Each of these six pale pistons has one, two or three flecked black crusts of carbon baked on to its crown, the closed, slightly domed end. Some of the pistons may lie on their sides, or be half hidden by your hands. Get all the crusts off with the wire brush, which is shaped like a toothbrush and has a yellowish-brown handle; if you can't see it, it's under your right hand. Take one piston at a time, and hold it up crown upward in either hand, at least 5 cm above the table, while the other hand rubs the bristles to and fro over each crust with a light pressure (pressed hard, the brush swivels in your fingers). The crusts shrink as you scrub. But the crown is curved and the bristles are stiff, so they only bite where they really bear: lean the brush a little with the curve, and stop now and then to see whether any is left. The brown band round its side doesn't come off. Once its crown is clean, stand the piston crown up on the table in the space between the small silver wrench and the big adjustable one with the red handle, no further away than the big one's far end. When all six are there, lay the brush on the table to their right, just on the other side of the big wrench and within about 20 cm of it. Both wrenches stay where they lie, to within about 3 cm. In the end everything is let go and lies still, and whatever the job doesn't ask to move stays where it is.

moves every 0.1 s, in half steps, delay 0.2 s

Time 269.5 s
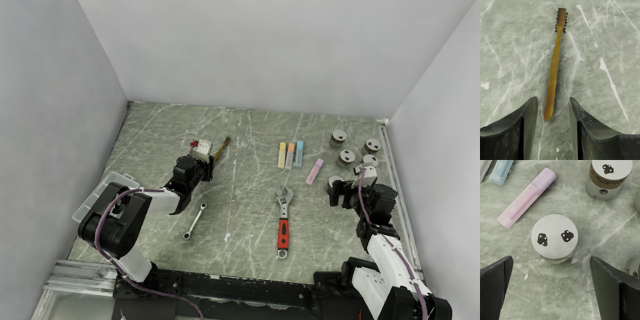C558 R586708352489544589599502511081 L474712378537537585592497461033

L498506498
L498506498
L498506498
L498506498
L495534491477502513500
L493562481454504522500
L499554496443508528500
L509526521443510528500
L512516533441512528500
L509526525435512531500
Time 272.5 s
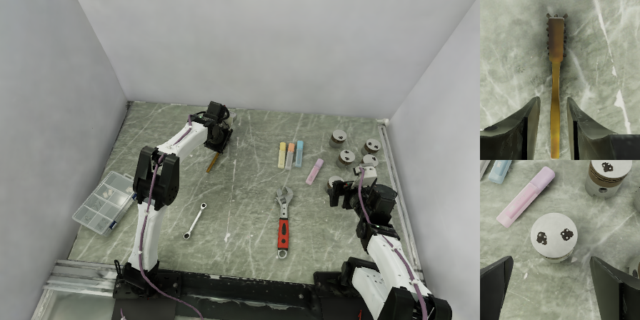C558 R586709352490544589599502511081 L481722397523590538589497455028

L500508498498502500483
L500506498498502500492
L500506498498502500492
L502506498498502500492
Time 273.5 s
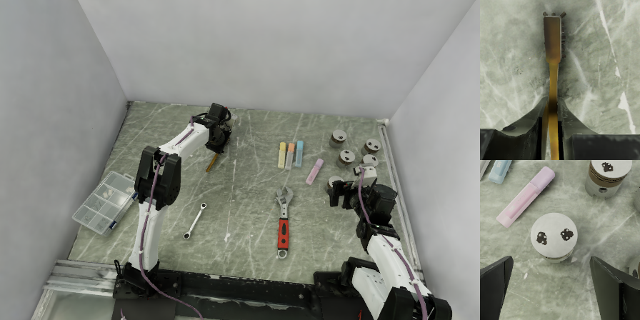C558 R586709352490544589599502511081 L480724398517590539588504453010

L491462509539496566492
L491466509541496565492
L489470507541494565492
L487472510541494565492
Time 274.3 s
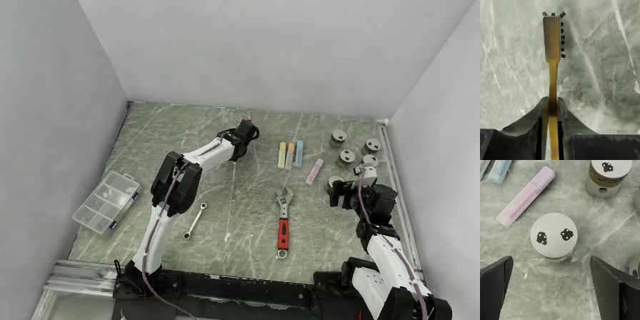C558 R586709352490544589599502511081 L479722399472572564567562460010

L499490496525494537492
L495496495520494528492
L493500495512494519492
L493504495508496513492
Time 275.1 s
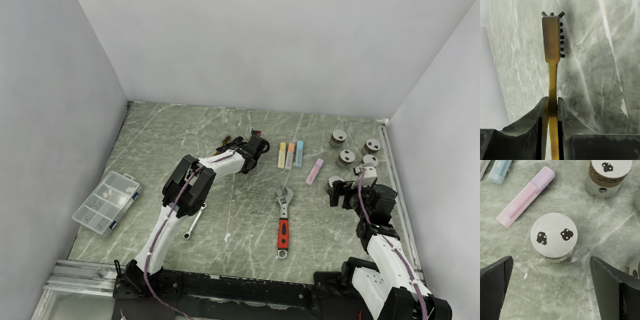C558 R586709352490544589599502511081 L479724400458554573550581470010

L495500491501496508492
L495500491501496508492
L495500491501496508492
L495500491501496506492
L495500493
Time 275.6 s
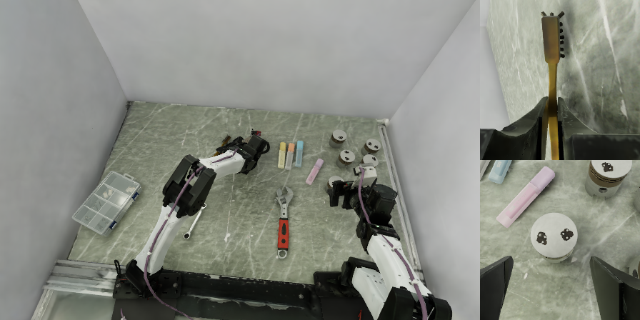C558 R586709352490544589599502511081 L479724400457553573550582471010

L495500495
L497500494
L499500496
hold
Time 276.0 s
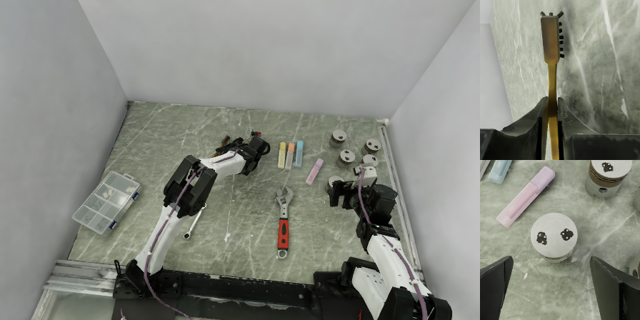C558 R586709352490544589599502511081 L479724399455551573548583471010

hold
hold
hold
L502500500500502500514
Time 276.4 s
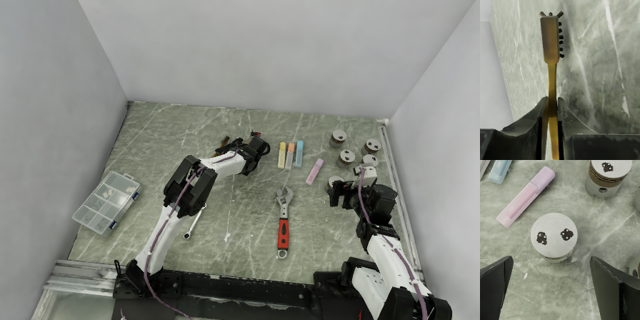C558 R586709352490544589599502511081 L478724398454551572548583472010

L502498500500502500510
L502500500500502500509
L504500501
L504502501
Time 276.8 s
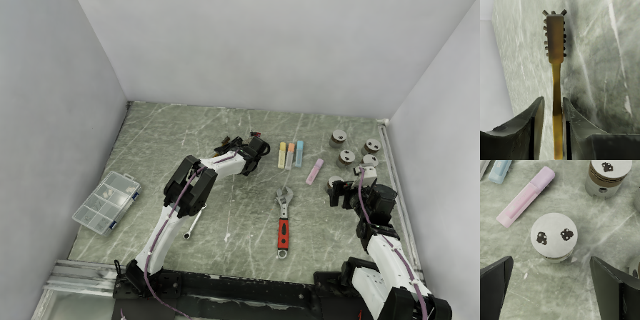C558 R586709352490544589599502511081 L478724398453551572547584472019

L504502501
L511498493498502498500
L516496486496500499500
L539490487499502490500
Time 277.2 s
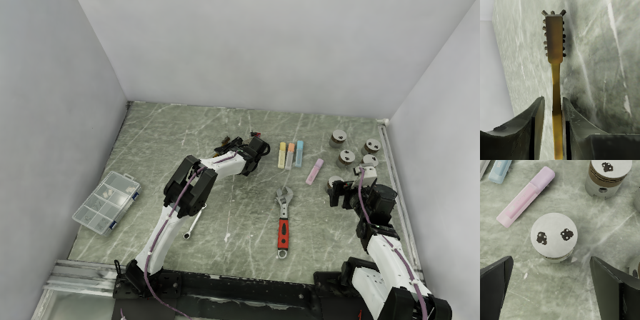C558 R586709352490544589599502511081 L478724398453550572547584472019

L563482490504506481500
L570476499510510464500
L570468509516512452500
L552462513518514437500
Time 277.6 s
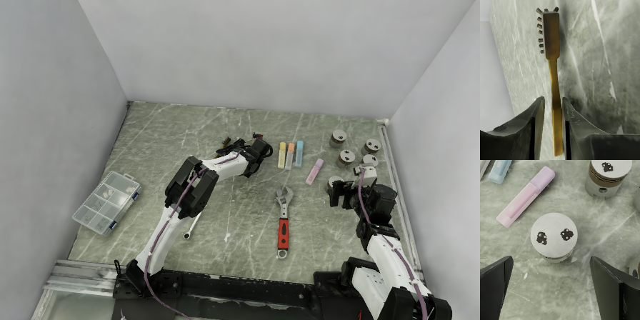C558 R586709352490544589599502511081 L481724396454552572547583469019

L542456515518518423500
L535452520519518415506
L530446526521518413506
L523440535525516412507
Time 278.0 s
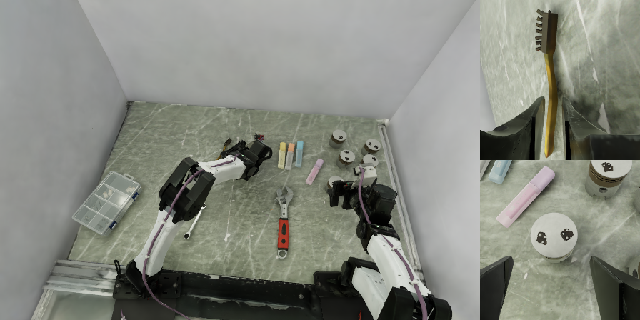C558 R586709352490544589599502511081 L485724393469558575559574467019

L523436535525516414500
L525432535527516414505
L525424535527516414500
L523416535529516414505
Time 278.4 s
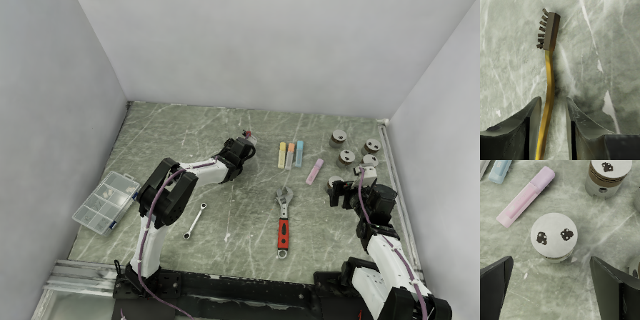C558 R586709352490544589599502511081 L484724393495562578579551465026

L523410535531518413500
L515410534530514420500
L504410534531512425500
L500414534528508438500
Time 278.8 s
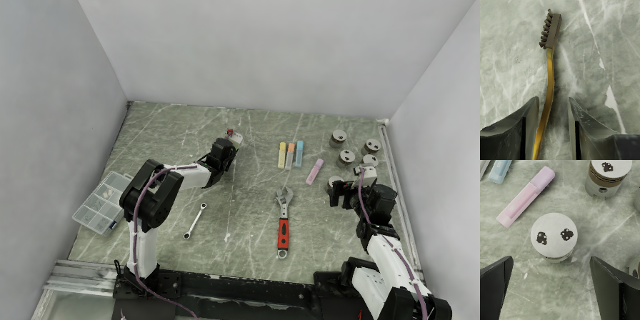C558 R586709352490544589599502511081 L483724392519558579589524462031

L500416534528504450500
L509414535526504464500
L515414534527502472500
L515416534525502479500
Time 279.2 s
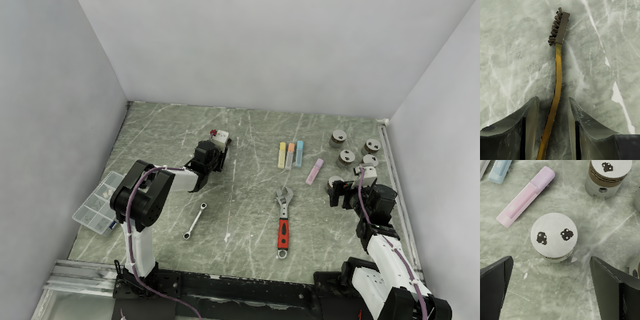C558 R586709352490544589599502511081 L481724392532551580592504460031

L508420533524500483500
L506422531522498485500
L502426530521498487500
L502430530521496487500
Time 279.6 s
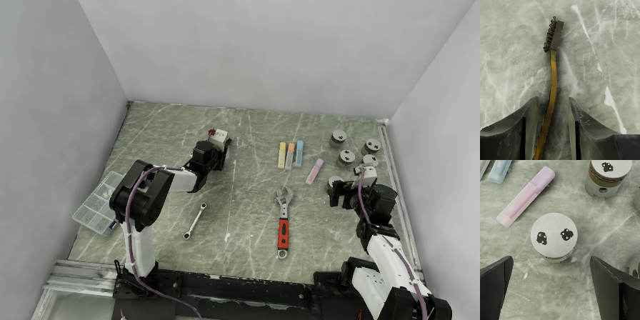C558 R586709352490544589599502511081 L483723393536548580591500459031

L503446524517498492500
L504470516509498495500
L503490510
L503498506
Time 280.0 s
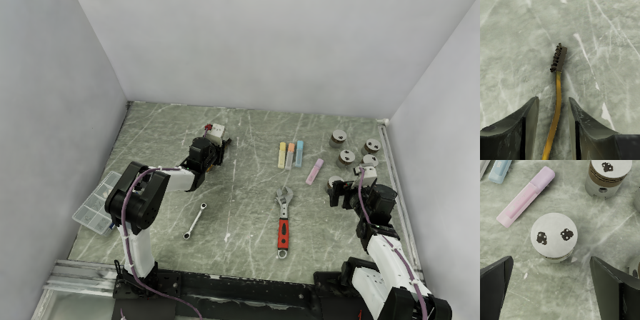C558 R586709352490544589599502511081 L483715396537540584592499460031

L503498506
L502500504
hold
L500506500
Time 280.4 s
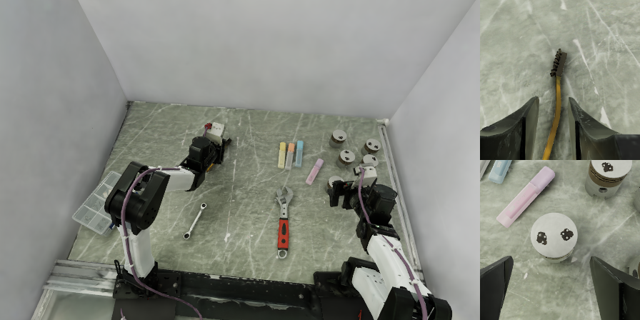C558 R586709352490544589599502511081 L483713397538538584592498460031

L500508498
L500508498
L498510496
L498510496
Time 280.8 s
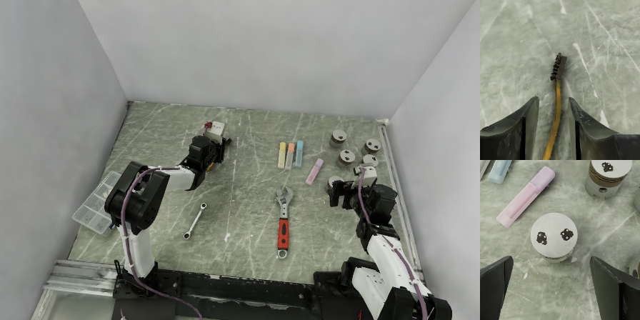C558 R586709352490544589599502511081 L483713397538537585592498460031

L498510496
R502498518506500499500 L498510496
R502498534510502499500 L500508498
R502508544510502499500 L500506498
R498516545508502499500 L500506498
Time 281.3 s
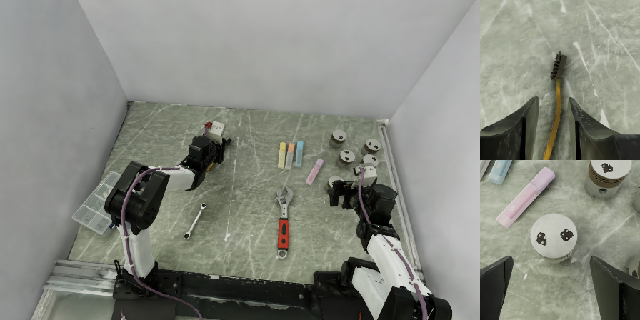C558 R586709352490544589599501511081 L483713397538538585592498460031

R495516543508500499500 L500504500
R495516541508502499500 L500504500
R497514539508502501500 L500504500
R495514537508502501500
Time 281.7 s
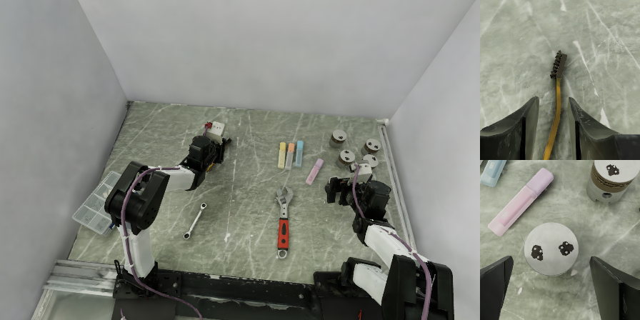C558 R586714357490545589599501511081 L483713397538538584592498460031

R496514531508502501500 L499496504504500499500
R496512529506502501500 L499490506506498497500
R497510523506500501500 L507518519506498497500
R496510519 L516546530
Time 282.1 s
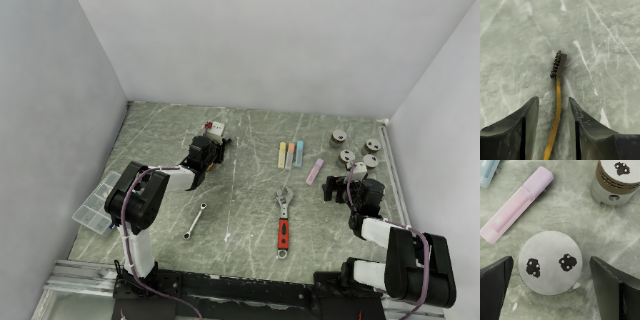C558 R585719361489545589599502511081 L483713397538538584592498460031

R496508515 L518566532502498500500
R497508510504502499500 L516568528
R497506506 L510536519504498498500
R497506504 L510514515506498497500
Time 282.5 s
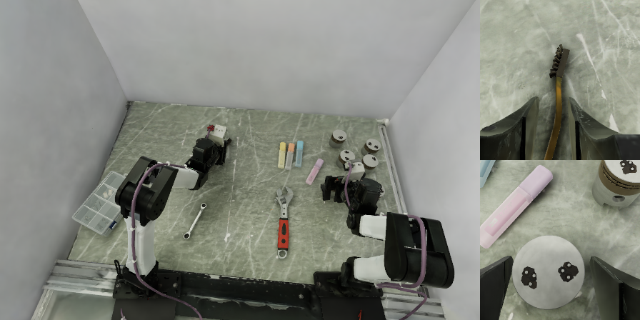C558 R585721363489545589599502511081 L484723400536541584592499461031

R496506502 L506514503
R496506502 L504514498
R496504502 L503514496
R497502504 L503514496
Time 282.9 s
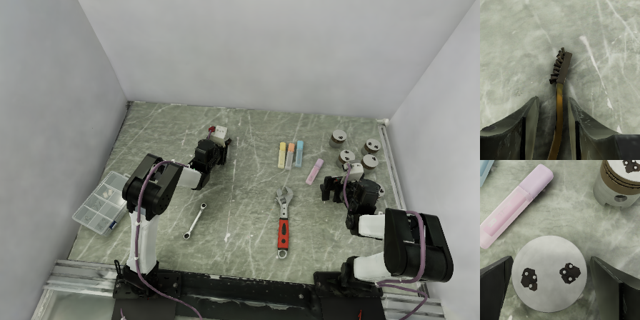C558 R585722363489544589599501511081 L485725402536538585592498462031

R496502502 L503514496
R496504501 L503514496
R498502500 L503514496
L503514494
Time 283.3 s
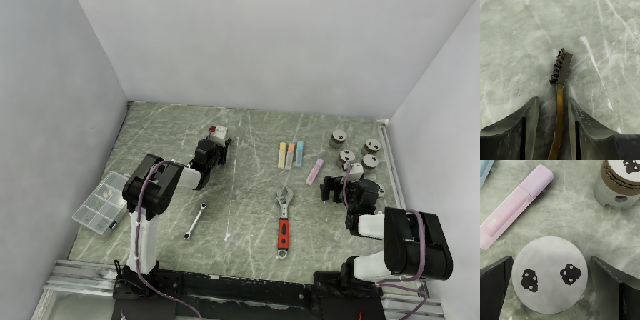C558 R585722363489544589599501511081 L485725403536538586593498462031

R500500502498500500460 L503512494498502502470
R500500502498500500460 L503514494496502502470
R500500500498500500460 L499514494496502502480
R500500500498500500460 L493512495496500502495
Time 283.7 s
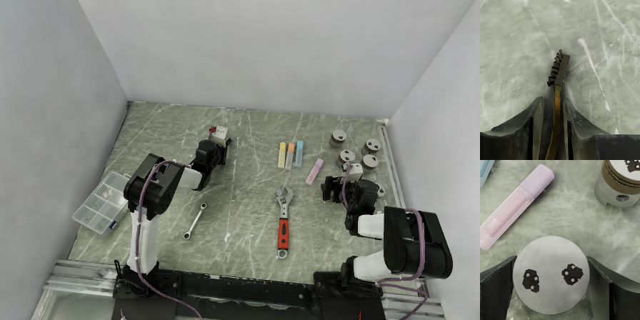C558 R585723363490544589599501511062 L486725403536536586593499462014

R500500500498500500460 L493512495496500502495
R500500500498500500460 L493512495496500502495
R490508483486494504490 L491510491491500505495
R480516466474488505490 L490508483487500506495
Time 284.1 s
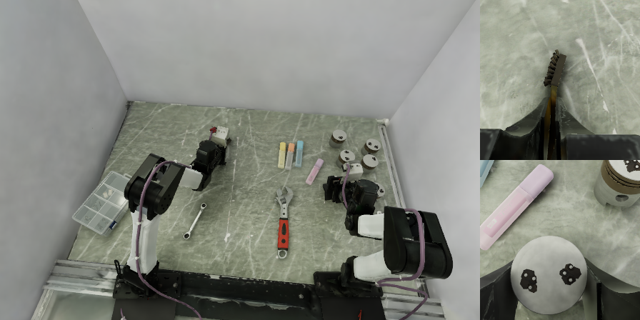C558 R585723363490544589599501511055 L486725403536536586593499462007

R459470467484472504490 L491482479483502506495
R440424473498458502490 L493456475481502507495
R420410474508440501490 L502412469478504499495
R407406480516430502490 L512372470481506490495
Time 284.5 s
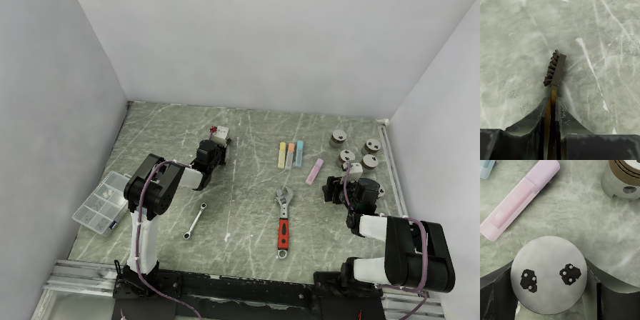C558 R583722360486550586599504514055 L486725402535539585593499462007

R398432473514424500490 L525364456477510475495
R392456463512420500490 L534362447475512461495
R392464460514418500490 L535380431468514454495
R394462463518418502490 L532400419459514451495
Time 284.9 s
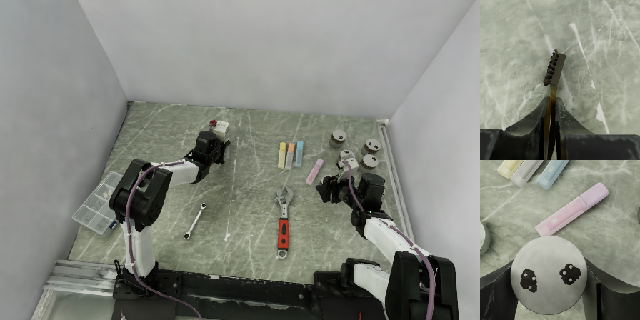C558 R571711356462546580591505541055 L486716395537552577592492461007

R394460463521418503490 L530408418455514449495
R394464463521418503490 L532404417457514449495
R396474459517418504490 L536396419459514447495
R397478455513420506490 L538390418461514447495
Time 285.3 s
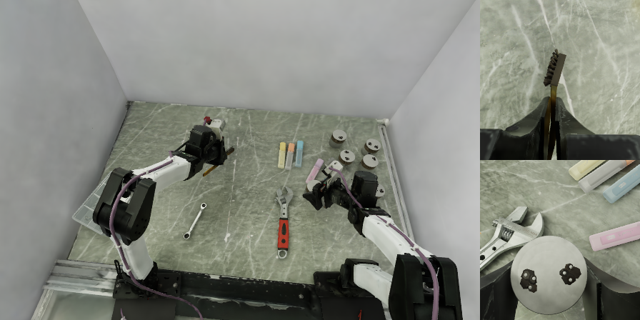C558 R557709350436544563572505570055 L489709382550562561587467462007

R401476450513420506490 L536390419461514445495
R401470448511420509490 L534390419461516445495
R401462454513422510490 L534390417459516445495
R402458460512424513490 L534390417461516445495
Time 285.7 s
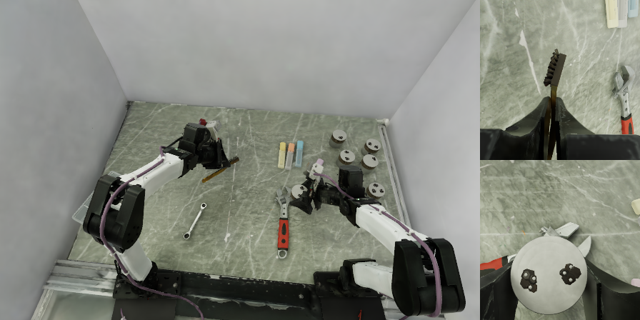C558 R543709343418544537543505590055 L492703370564564543577443471007

R419458468512438513490 L534388417461516445495
R434462474510450513490 L534386417461516445495
R461468479506466511490 L529390416461518445495
R478476485504478512490 L527398412459518445495
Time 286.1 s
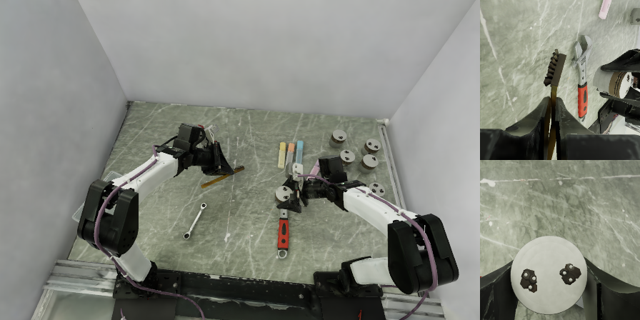C558 R529706339410542510512502599055 L496695358578558524562423485007

R488478487502486512490 L524404408457518445495
R491480489502488512490 L522408404455518445495
R489480491502488512490 L521410415461516447495
R489480491504488512490 L525408424469514448495
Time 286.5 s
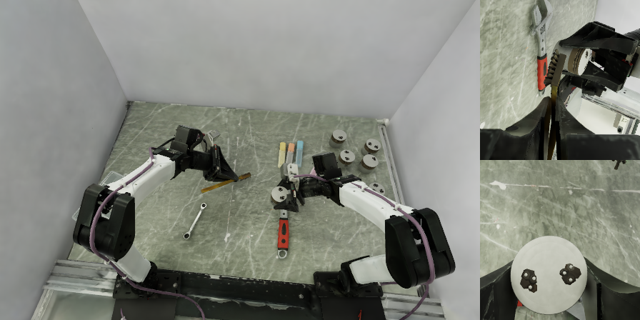C558 R527705338410542504505501600055 L499687347589545508545411503006

R489480493504490512490 L540432434478514456495
R493482495501494510490 L559454440485514464495
R496488497501496506490 L569474453492516473495
R498492500 L567488469497516478495
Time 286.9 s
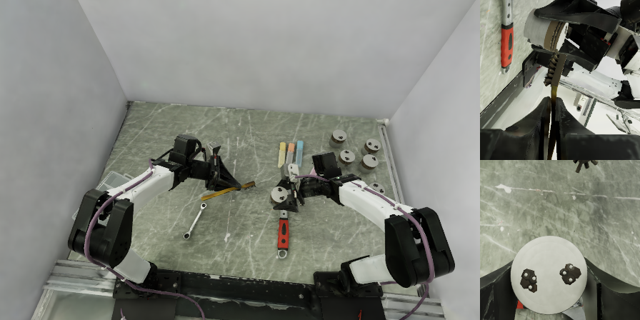C558 R526703337408539501501500600055 L502683339595530499529407524006

R500496502 L543486488502510484495
L522480495506508485495
L507466495510506487495
L503464494512506486495
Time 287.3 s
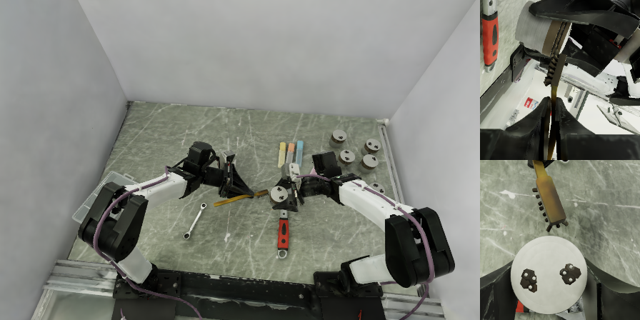C558 R525702337407537500499500600055 L511685334597525493526408529006

L503468492511506489495
L503468490511506489495
L501472490509506491495
L501476490507506491495
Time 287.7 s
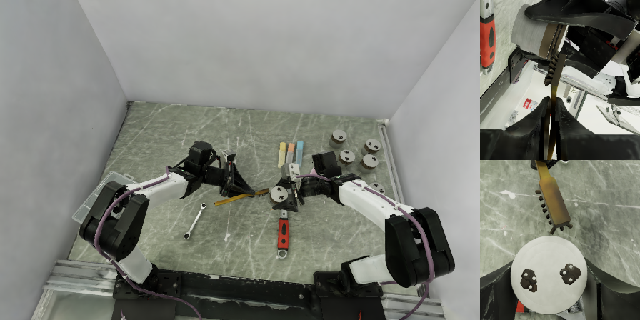C558 R525702337407537500499500600055 L512684335597523493524407528006

L499480490505504495495
L499486492
L499494494
hold
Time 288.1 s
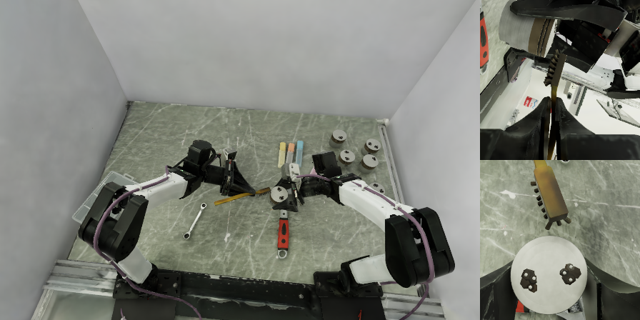C558 R525702337407537500499500600055 L512681334598520491521406525006

L500508500
L500508500
L500508500
L500508500
L500506502
L500506502
L500506502
L500504502
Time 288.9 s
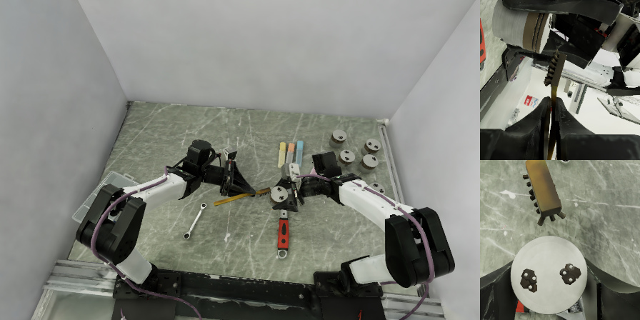C558 R525702337407537500499500600055 L512680333598519491521405524006

L500504502
L508512499494516503495
L516522498489532506495
L539518519491540505495
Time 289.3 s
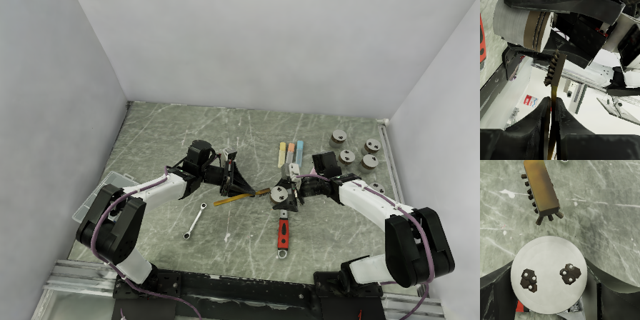C558 R525702337407537500500500600055 L512681333598520491522406525006

L555506535496540501495
L560500527499534496495
L560504514501528494495
L539518505498518496495
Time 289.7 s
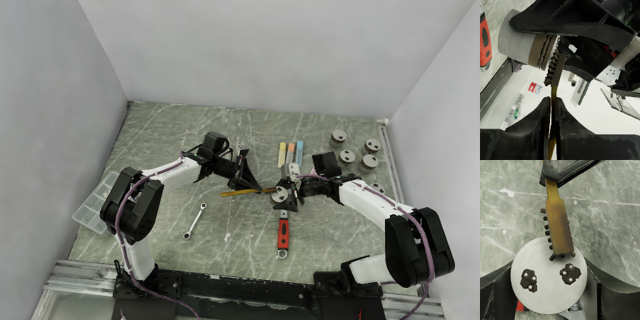C558 R525702337408538500500500600055 L518684338594523475529407525006

L521528507496510501495
R498496500 L514524500496508501495
R496494502 L519518493498508500495
R496494502 L499518504498502500495
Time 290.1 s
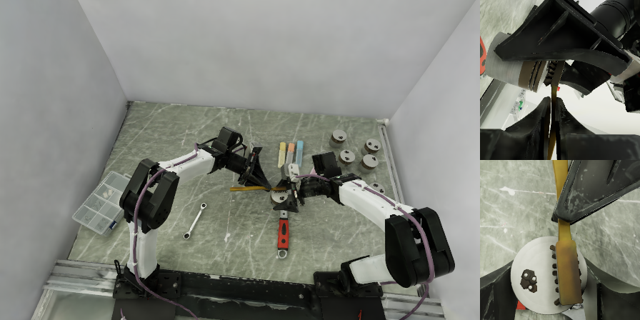C558 R526703337408539500500501600055 L524685340592520467529407522006

R496494502 L476520517496496501495
R496494502 L486520516496496502495
R496494502 L501520510495496507495
R496496501 L512520500495500505495
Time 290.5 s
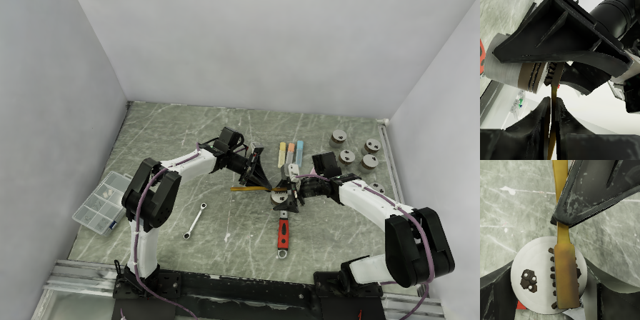C558 R526703337408539500501501600055 L524685339592519465528407522006

R498496498 L521518491497504504495
R498496498 L499520506494500503495
R498496500 L478522519492496503495
R498496500 L488522518493494505495
